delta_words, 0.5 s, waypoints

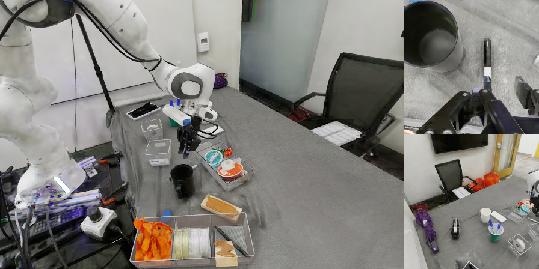R -112 524 637, -33 91 -26, -57 3 82, 32. Camera 621, -4 57 82, 100 7 0

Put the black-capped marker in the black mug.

R right 14 down 6 near 3 ccw 2 tipleft 2 close 1
